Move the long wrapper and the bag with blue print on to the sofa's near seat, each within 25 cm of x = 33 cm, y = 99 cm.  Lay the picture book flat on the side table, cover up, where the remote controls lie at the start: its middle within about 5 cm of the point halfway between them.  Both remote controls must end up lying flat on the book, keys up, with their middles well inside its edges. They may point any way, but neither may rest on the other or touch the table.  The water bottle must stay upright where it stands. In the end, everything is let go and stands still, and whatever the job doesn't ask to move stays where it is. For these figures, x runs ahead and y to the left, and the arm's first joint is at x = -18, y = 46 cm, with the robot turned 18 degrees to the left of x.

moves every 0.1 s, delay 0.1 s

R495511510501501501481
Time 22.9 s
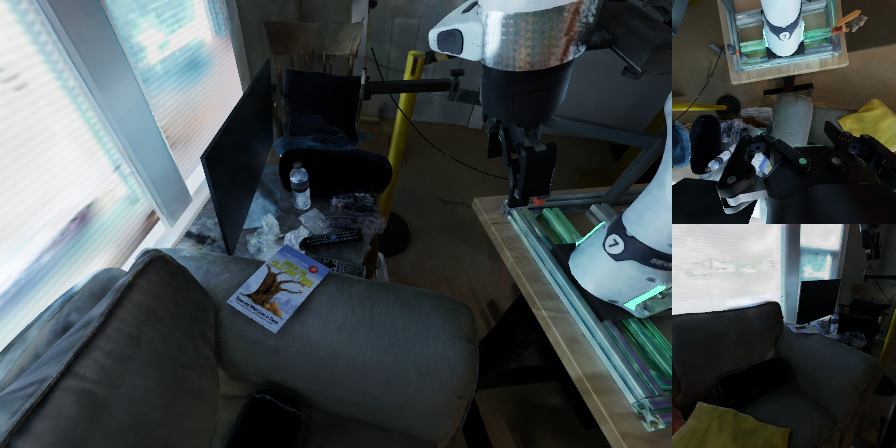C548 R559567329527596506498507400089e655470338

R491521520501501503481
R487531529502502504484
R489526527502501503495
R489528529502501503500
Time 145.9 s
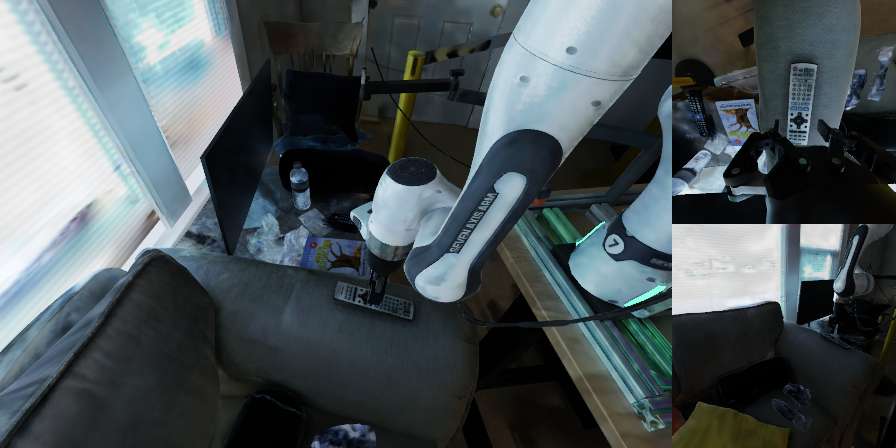C548 R524657341494600503479502402070e581495326

R497501493497500498500
R498501495
R499502498
hold
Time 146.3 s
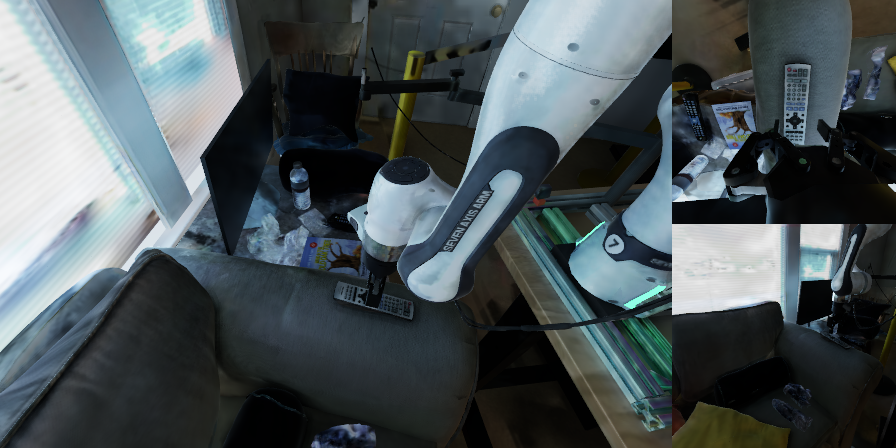C548 R524656340495600501478500402070e581495326

R501502501
R501502501
R501502501
R501502501
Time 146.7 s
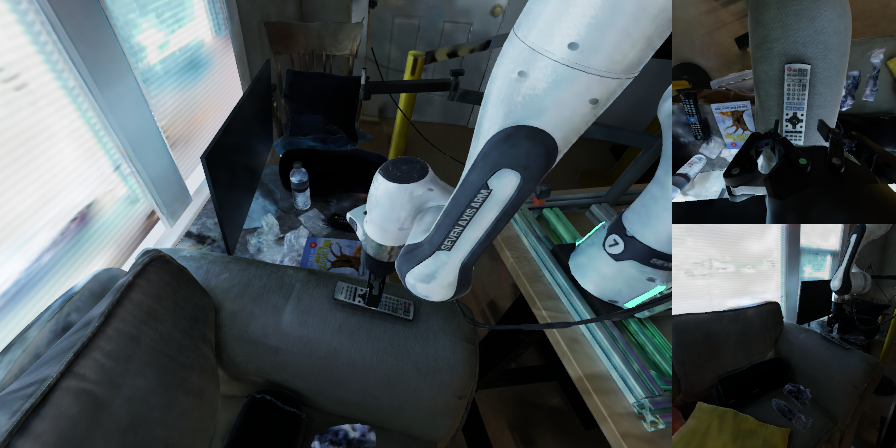C548 R524656340495600501480500402070e581495325

R501502501
R501502501
hold
hold
hold
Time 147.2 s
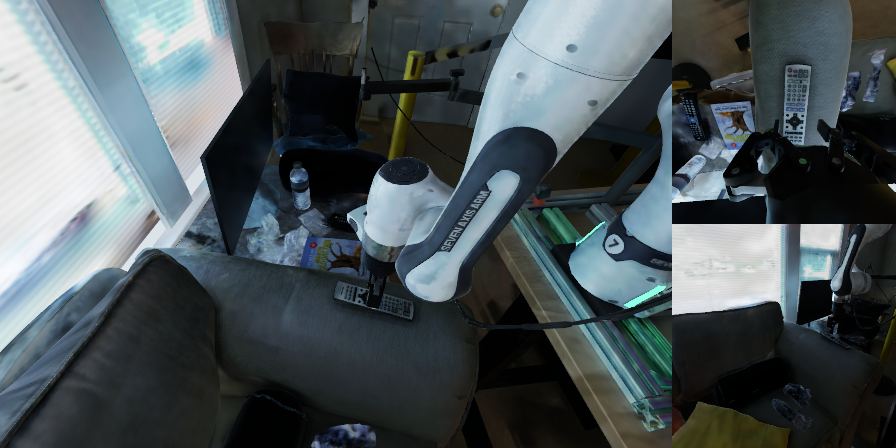C548 R524657340496600501480500402070e581496326

hold
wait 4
R499509499
R500517500501501501500
R499517501
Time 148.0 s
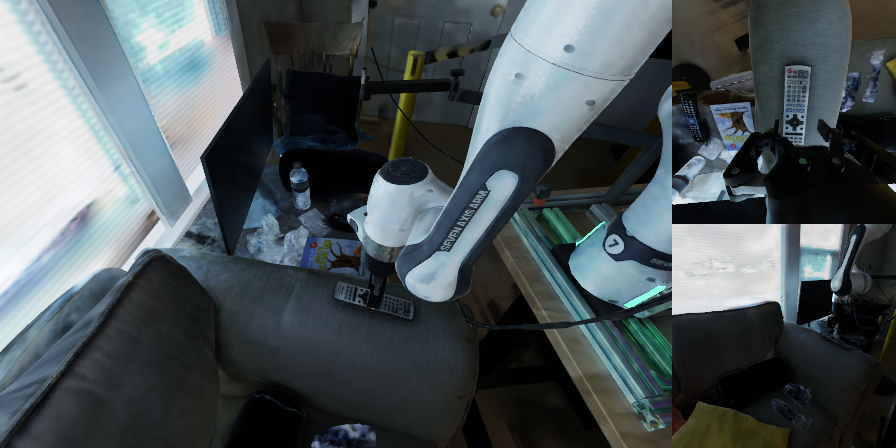C548 R525658339496600500479499402070e580497326

R498520502
R497520502
R496519502
R496514503
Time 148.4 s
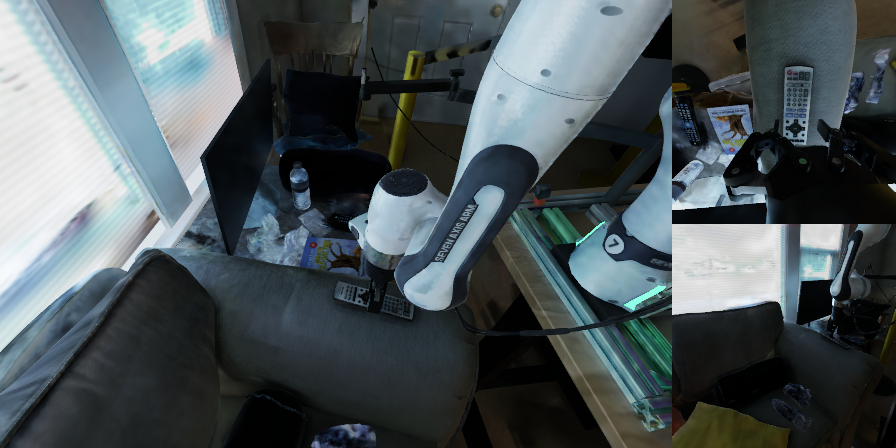C548 R525664339496600501479500402070e577500327

R496512503
R496510502
R496510501
R496511501
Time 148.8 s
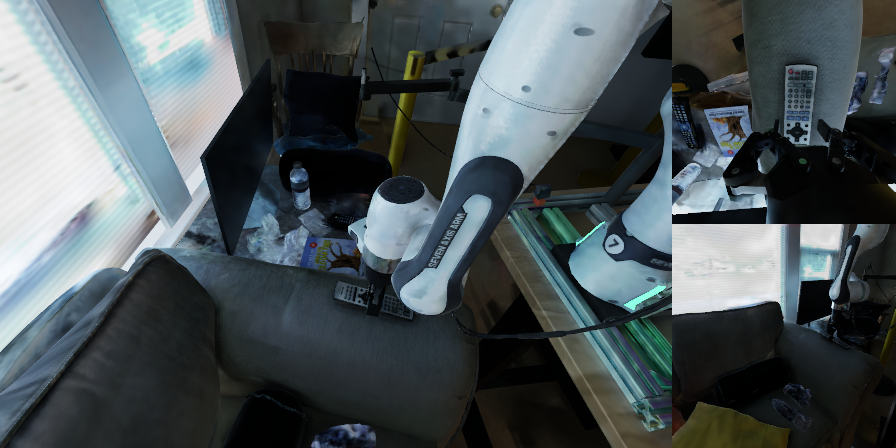C548 R525667340496600501479500402070e575503328

R496512502
R497510502
R497507502
R497504502
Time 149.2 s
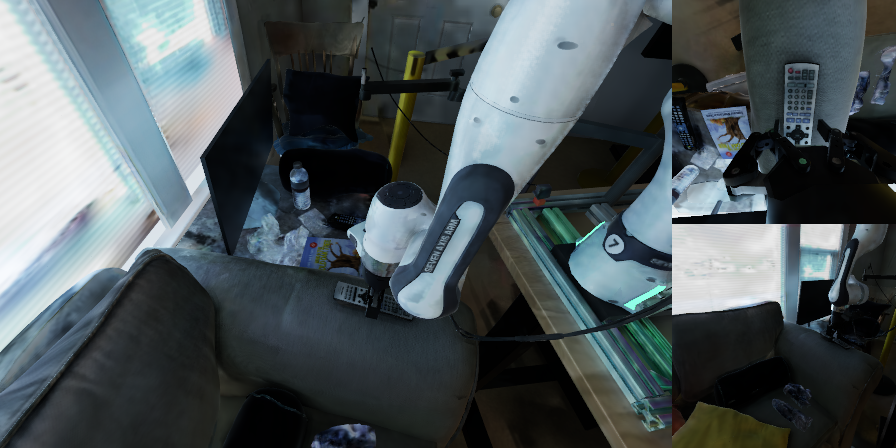C548 R525669340496600501479500402070e574505328

R497502502
R497501502
R498501502
R499501501
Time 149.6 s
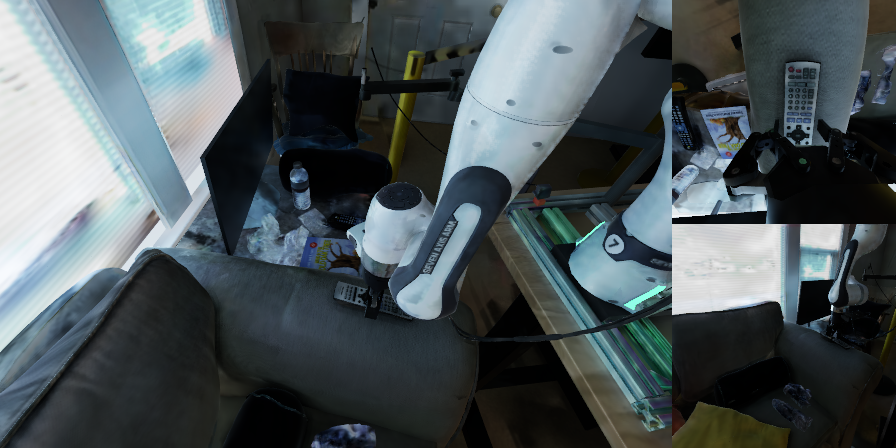C548 R524669340496600501479500402070e573505328

hold
hold
hold
hold
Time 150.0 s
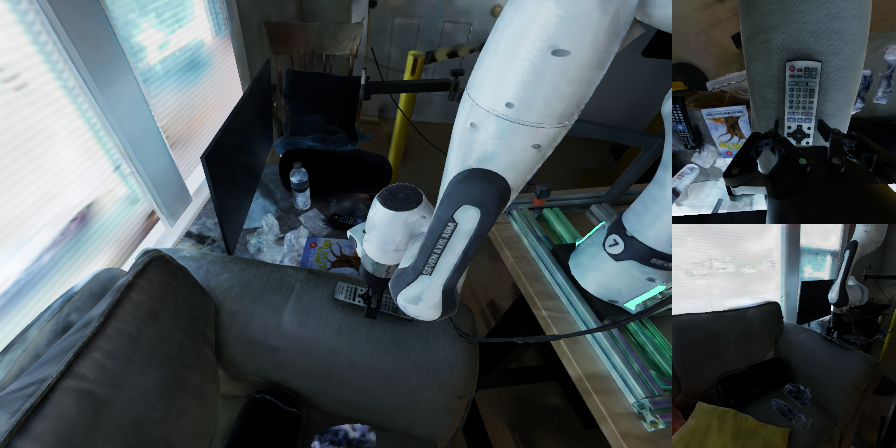C548 R524670340495600501479500402070e573506328

hold
R500500500500500500460
R500500500500500500460
R500500500500500500460
R500500500500500500460
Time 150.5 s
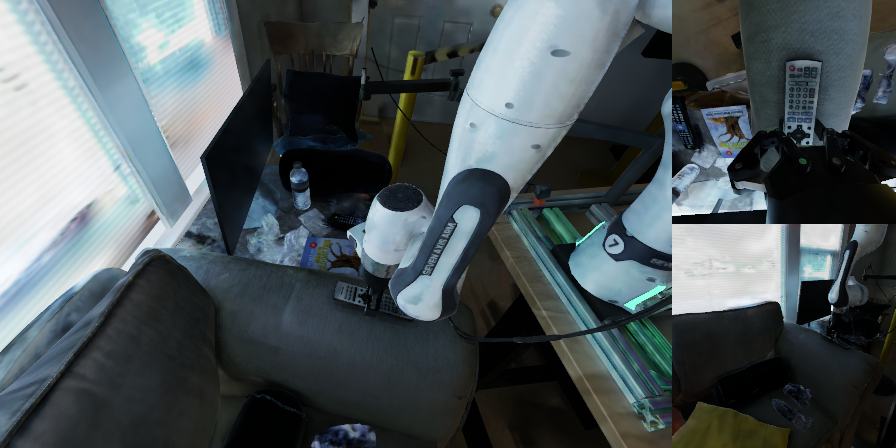C548 R524670340495600501479500402048e573506328

R500500500500500500460
R500500500500500500460
R500500500500500500460
hold
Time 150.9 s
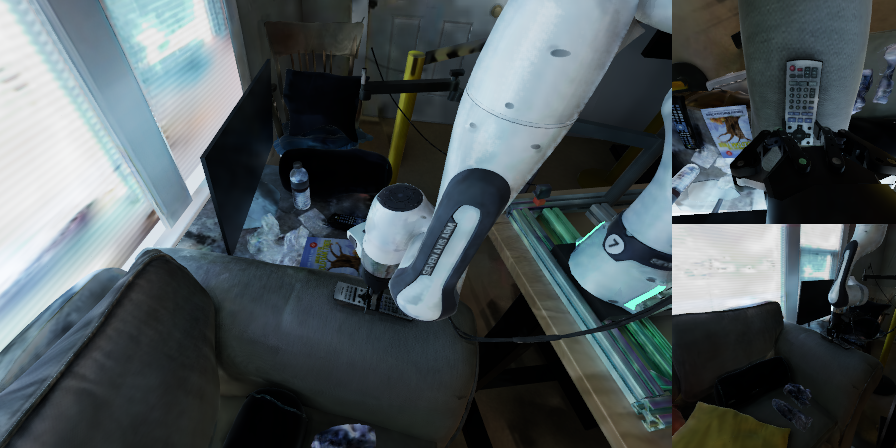C548 R524670340495600501479500402048e573505329

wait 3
R500483510499499500490
R500467519
R501469533498498501490
R504474543497497500490
R510484547497496499490
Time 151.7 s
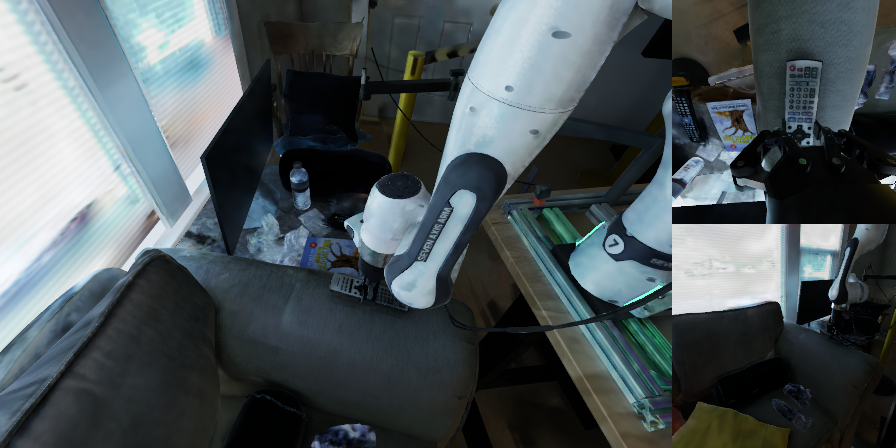C548 R521665348492600502480500402048e574504332

R511490534497496498490
R510495531496496498490
R506498529496495498490
R502500533496494499490
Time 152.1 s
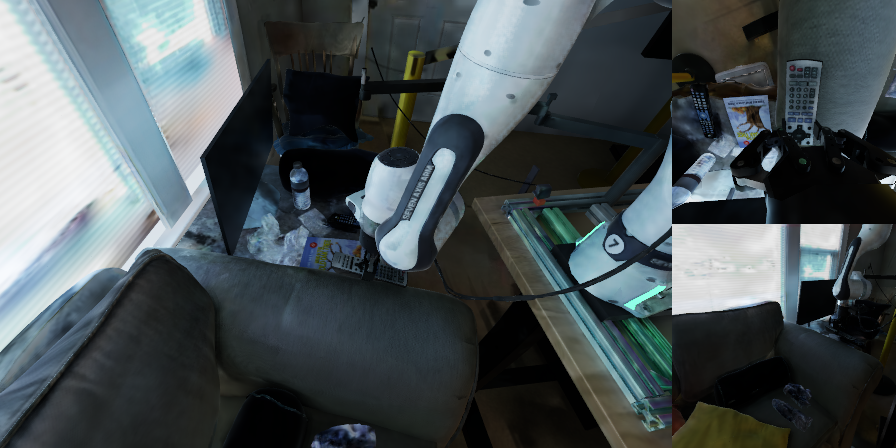C548 R523665361492600500482499402048e575502343

R500500527496495499490
R495506528496496499490
R491512529497496499490
R487517533497496499490
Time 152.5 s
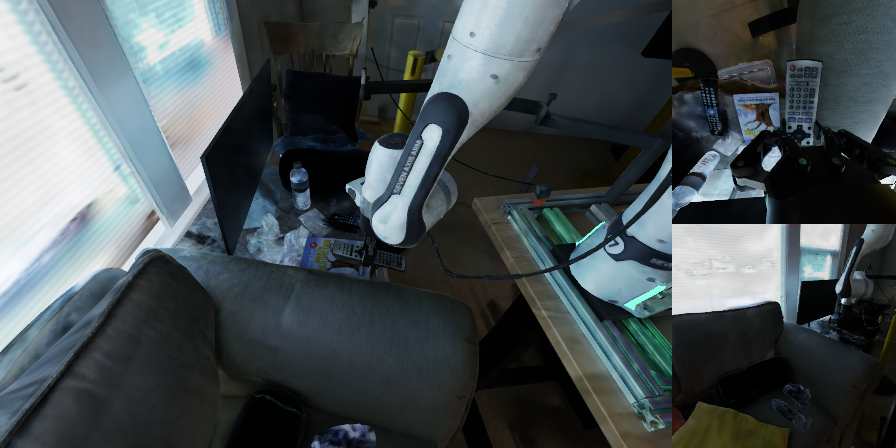C548 R521666373491600498485497401048e575505352

R489515525497496498490
R484519524497497498490
R479522522498498498490
R475526525498498498490
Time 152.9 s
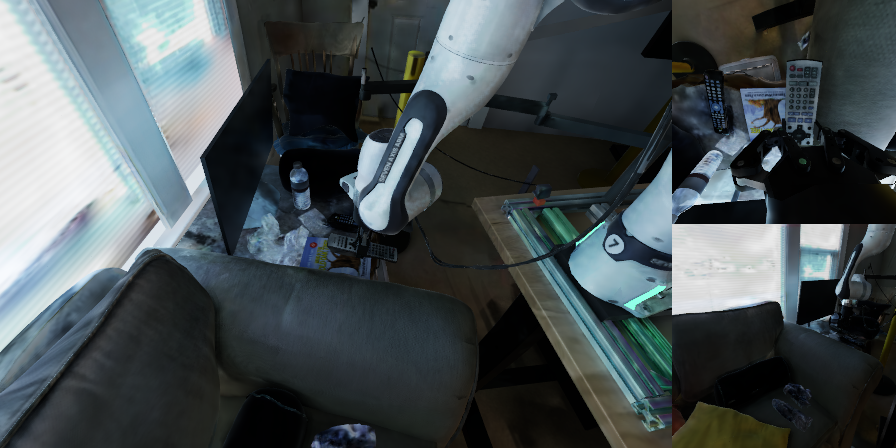C548 R516671381490599497486495401048e572511358

R480522520499498498490
R480525522499498498490
R478527523499498497490
R474530525500498497490
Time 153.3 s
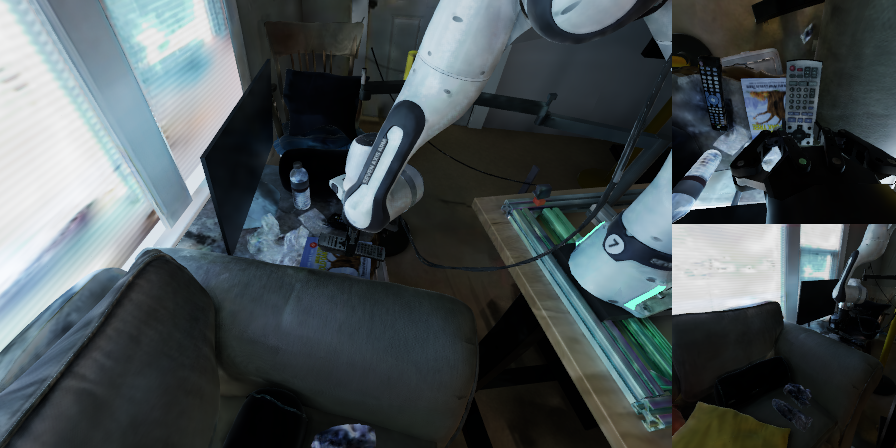C548 R510678387490599496486494401048e569519361

R478525521500498497490
R478529520500498497490
R479533519500498497490
R478534519500498497490
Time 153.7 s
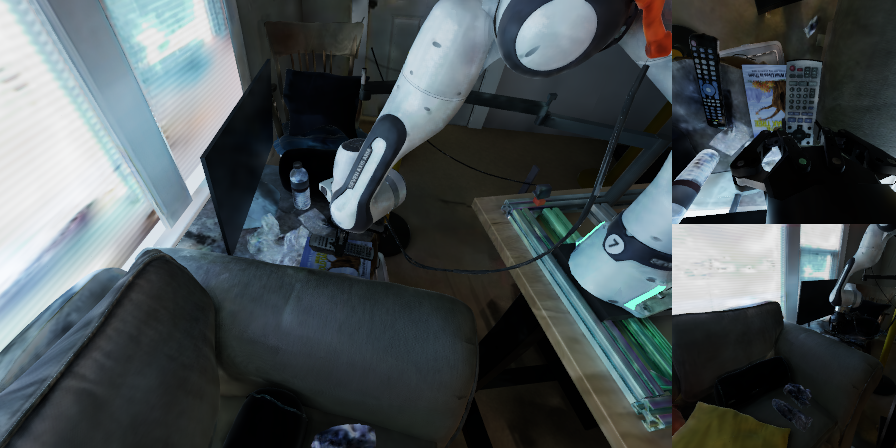C548 R503685392490599495488494401048e566529363

R484535514500499497490
R489533509500499497490
R493530505500500497490
R496520503500500497490
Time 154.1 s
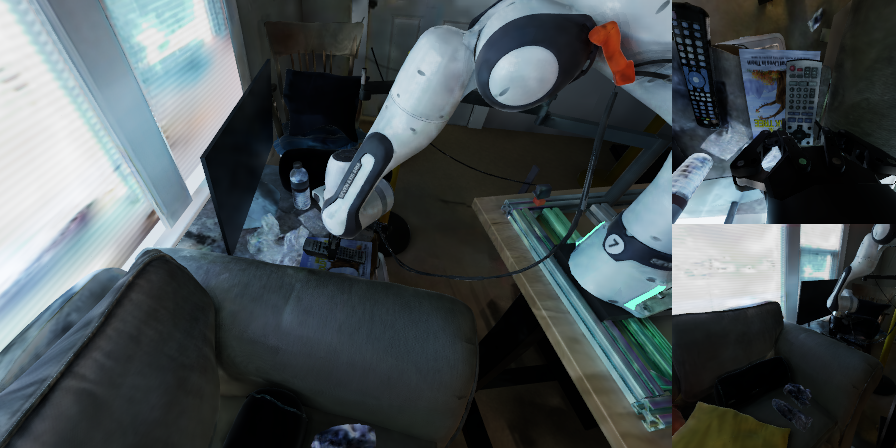C548 R499695394490599495488494401048e564538364

R497516502500500497490
R498512501500500497490
R499511500500500497490
R500510499500500497490
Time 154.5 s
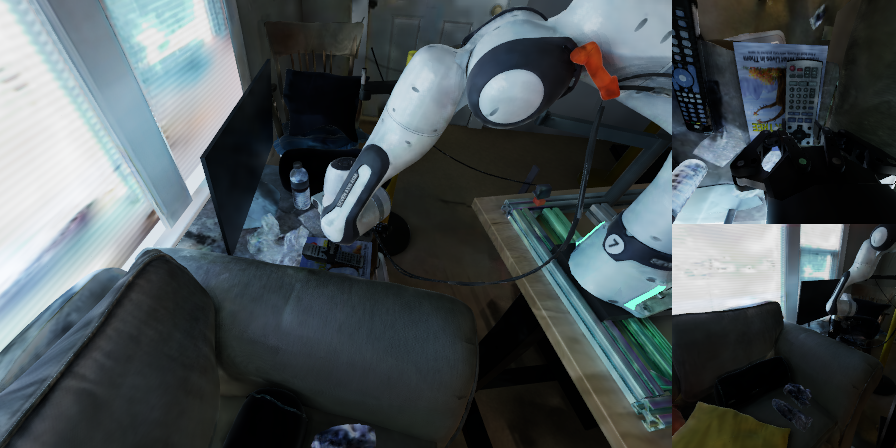C548 R499699394490599495488494401048e564543364

R500510498500500497490
R500510498500500497490
R500510497500500497490
R499508497500500497490
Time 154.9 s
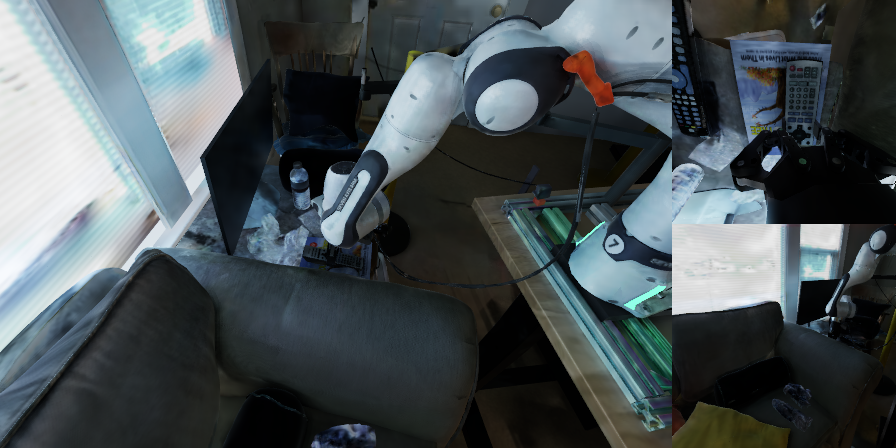C548 R499701394490599495488494401048e564545364

R499505498
R500503498
R500502498500500497490
R501502498500500497490
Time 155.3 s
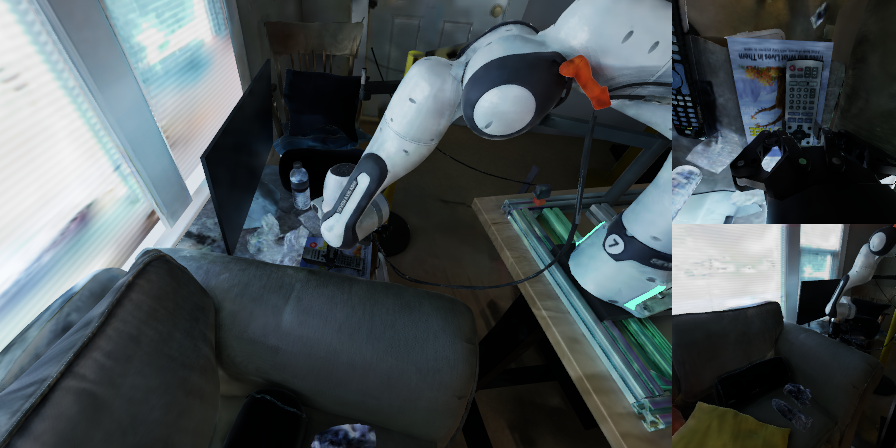C548 R498702394490599495488494401048e564546364

R501502498
R502501499
R502501500
R503501501
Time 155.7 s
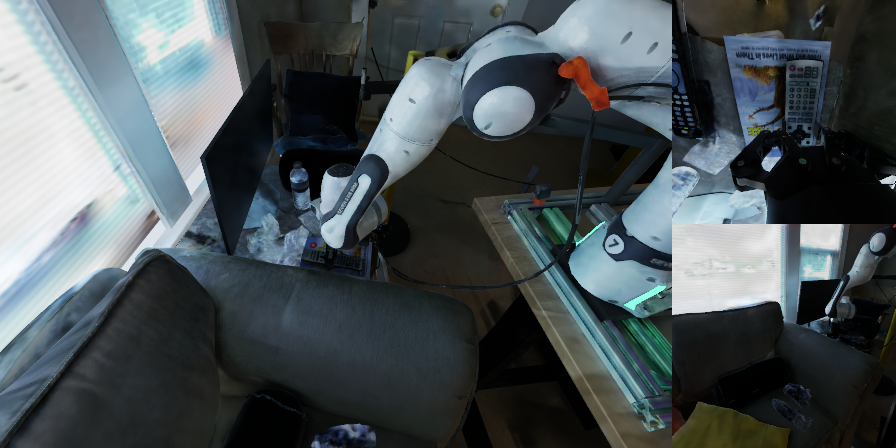C548 R498702393491599495488494401048e564547364

R503501501
R503501501
R502501501
R502501501
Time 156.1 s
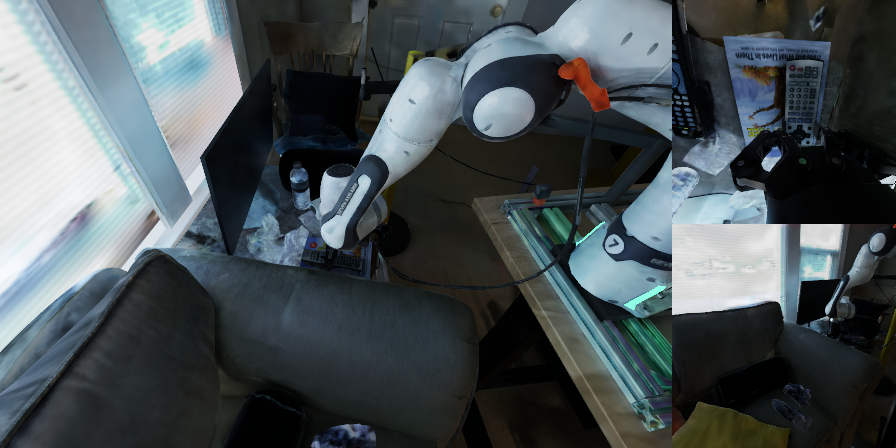C548 R498702393492600495488494401048e563547364

R502501501
R502501501
R502501501
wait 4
R501500500500500500514
R501500500500500500514
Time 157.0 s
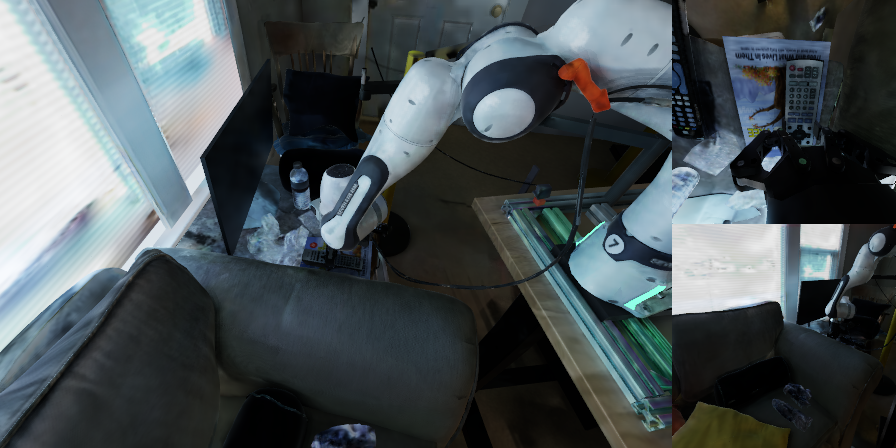C548 R498702393492600495488494401048e563547364

R501500500500500500514
R500499500500500500507
R496496499
R494494499
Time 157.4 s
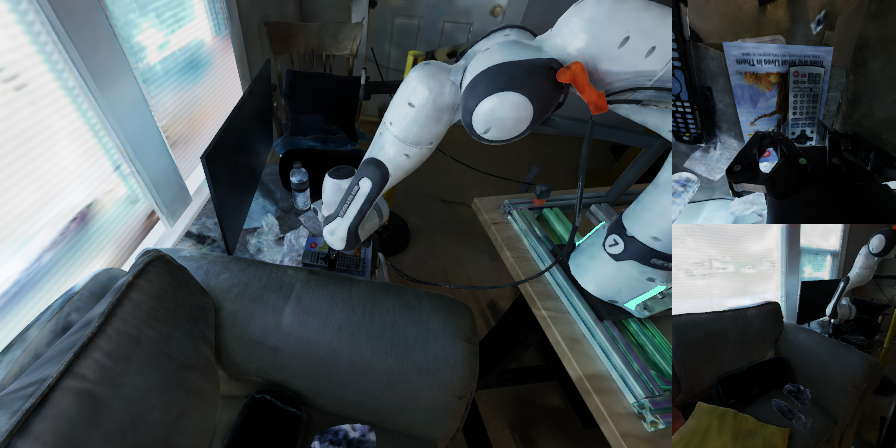C548 R500704394493600495488495401062e563547364

R494494499
R495495498
R496495498
R498496498
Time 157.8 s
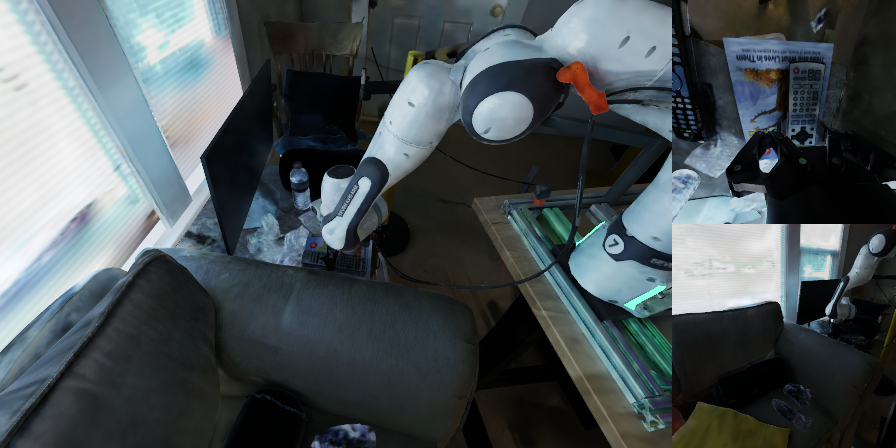C548 R499703394493600496488495401062e563547364

R500498498
R501499498
R502500498
R502500498
R502500498
R502500498
R502500498
R502500499
hold
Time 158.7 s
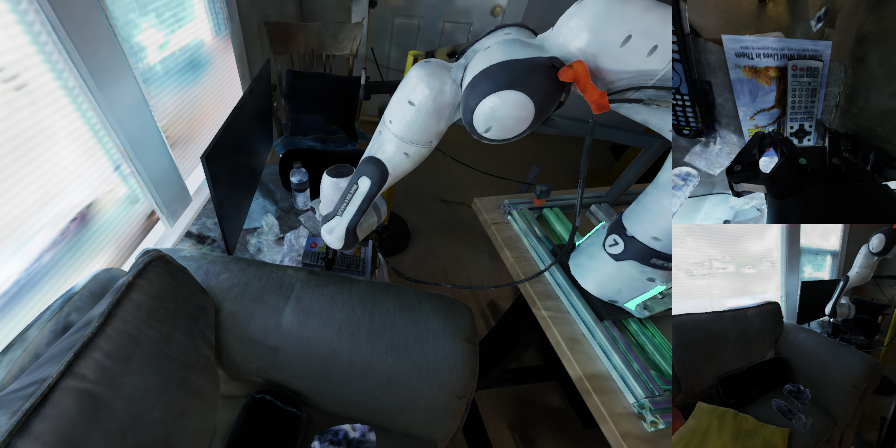C548 R498703393492600496488495401062e563547363

hold
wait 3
R504478504
R507457507
R515458520501501501508
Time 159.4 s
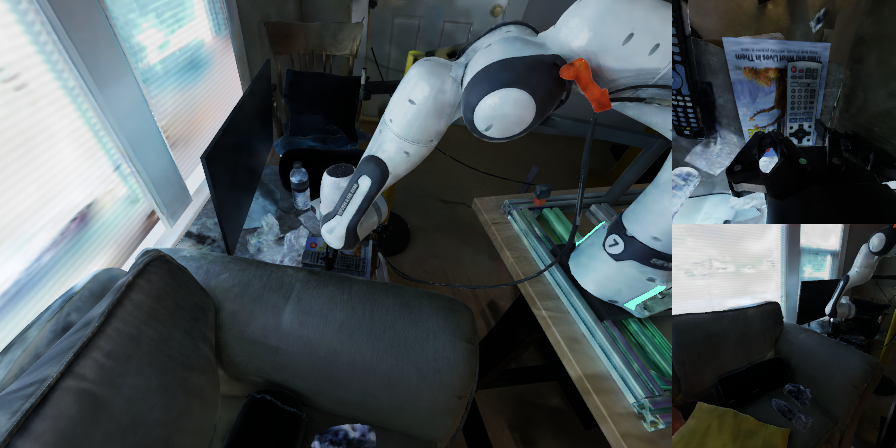C548 R499700394492600496488495401062e564544364

R522466531501502501508
R529480538502503501506
R532493542502502502500
R530501543503502502500
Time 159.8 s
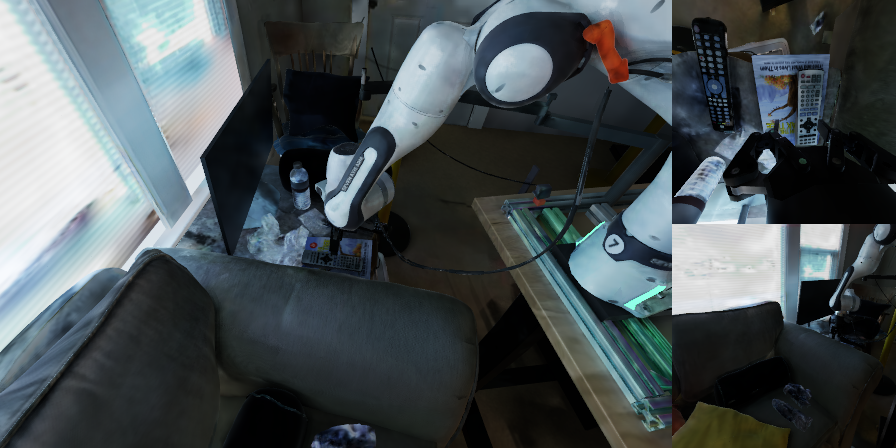C548 R505691403492600496483495402070e567535368

R526504543504502503500
R523505543504502504500
R521505543504501504500
R518505541504501505500
